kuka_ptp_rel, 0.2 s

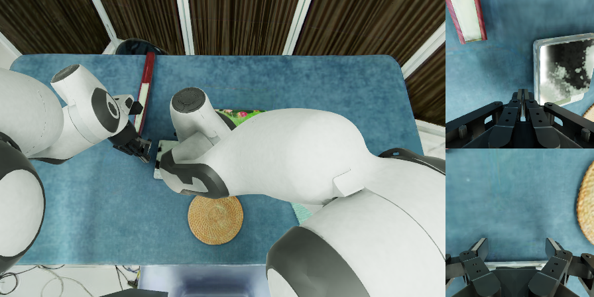R joints 23 32 12 -118 -12 148 87, 470 91 22, -2 -1 -100, -100 -3 2, 76. L joints 3 22 4 -132 -28 135 -10, 458 259 34, -20 -33 -92, -4 -94 35, 1. Camera 183 3 829, 38 3 -92, 10 -99 1

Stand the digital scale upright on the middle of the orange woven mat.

R: PTP_REL {A1 0.04, A2 -0.02, A3 -0.04, A4 0.00, A5 0.05, A6 -0.03, A7 -0.03}
R: GRIP(76.0)
L: PTP_REL {A1 -0.05, A2 0.00, A3 0.05, A4 -0.05, A5 -0.07, A6 0.02, A7 -0.06}
L: GRIP(0.3)
